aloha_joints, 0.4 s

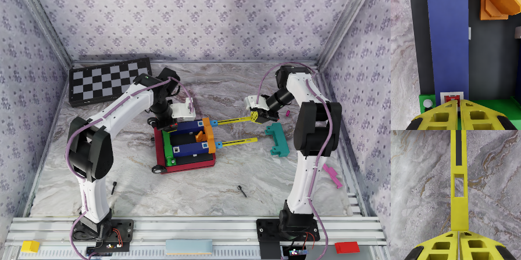R joints -2 123 99 -74 -34 -103, 387 -223 81, -9 55 -83, 99 16 0, 0. L joints -31 111 96 -67 11 50, 329 79 122, 2 -23 -97, -99 -17 1, 0. Camera -170 -2 953, 50 0 -86, 0 -100 0
[-0.543, 1.931, 1.676, -1.171, 0.193, 0.872, 0.00, -0.029, 2.147, 1.734, -1.289, -0.585, -1.806, 0.00]

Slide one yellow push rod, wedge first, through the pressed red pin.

[-0.543, 1.949, 1.665, -1.157, 0.191, 0.873, 0.00, -0.016, 2.137, 1.721, -1.273, -0.586, -1.789, 0.00]
